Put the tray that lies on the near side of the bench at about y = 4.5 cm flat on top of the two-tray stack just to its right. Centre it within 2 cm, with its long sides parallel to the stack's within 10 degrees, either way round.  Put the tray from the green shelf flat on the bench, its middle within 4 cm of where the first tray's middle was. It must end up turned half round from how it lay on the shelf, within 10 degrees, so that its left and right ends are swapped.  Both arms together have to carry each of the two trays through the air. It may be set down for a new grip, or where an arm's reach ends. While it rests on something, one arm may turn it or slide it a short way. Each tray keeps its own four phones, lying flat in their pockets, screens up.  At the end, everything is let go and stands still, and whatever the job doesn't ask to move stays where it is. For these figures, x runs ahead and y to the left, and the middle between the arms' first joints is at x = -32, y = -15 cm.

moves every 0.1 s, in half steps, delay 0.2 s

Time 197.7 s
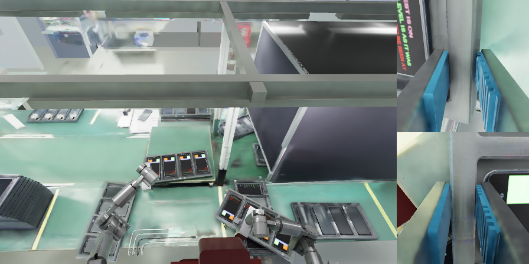C546 R560790349490599511550495586016e625737327 L433778408493595531518531407018e408720330

R493498519500514500490 L512500475502484499490e508522495
R492498517501514502490 L512500478502484499490
R494498516501514502490 L512502478500484500490
R495498518500516500490 L513502477499484498490
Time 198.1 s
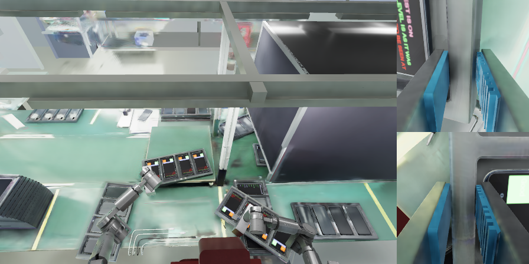C546 R558790353491599513559495580016e622737328 L436778402490595530528531409018e410724329

R495500518500516500490e479512497 L515502478499484498490
R495500518500514500490e478514493 L515500478500484500490
R495500518500514500490 L516500477502482499490
R498498518500514500490 L516502480502484499490
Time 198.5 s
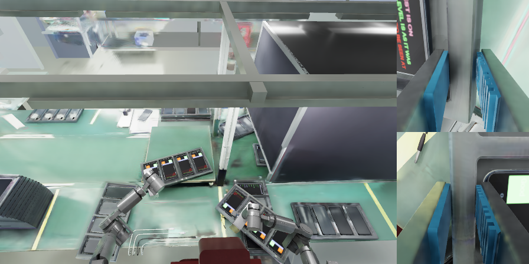C546 R557790357493599514567495574016e619738329 L439778397487595528537531413018e412726328

R498498518500516500490 L516500480500484500490
R497500521500516500490 L517500479499482498490
R498500518500514500490e480512494 L517500482501482497490
R498498518501514502490e477516491 L517500482502482499490
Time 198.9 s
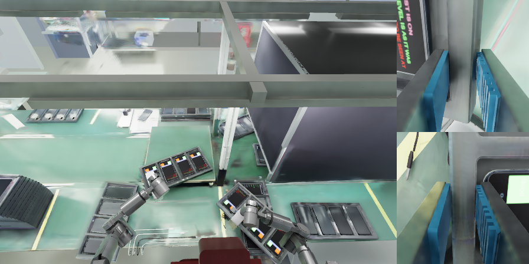C546 R557790360494599514574495567016e617738329 L442778393484595527545531416018e414728328

R499500520501516502490 L518502481500482500490
R499500520500516500490 L520502482500482500490
R499500520500516500490 L520500482502482499490
R500498522500516500490 L520498482502482499490
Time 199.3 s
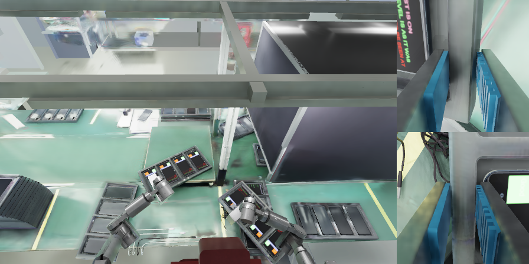C546 R557790365496599515581495558016e613739328 L447778389482595525554531422018e419730328

R502498521500516500490e479506497 L518500483501480497490
R502498521500514500490e480510494 L521500484502482499490e534512497
R503500522500514500490 L522500486500480500490e538510496
R503500522501516502490 L522502486500480500490
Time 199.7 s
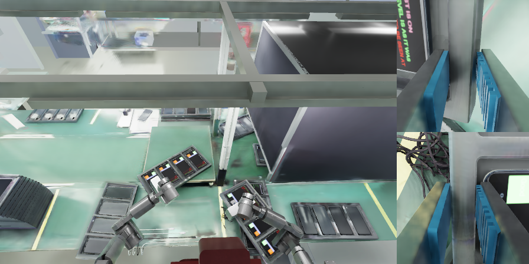C546 R557790369498599515587495549016e610739329 L450778385480595523562531428018e424731328

R504500521500516500490 L523500485502482499490
R505498523500516500490 L522498486502480499490
R503498522500516500490e482502498 L523500487502480499490
R505498523500516500490e479504497 L522500490502480499490
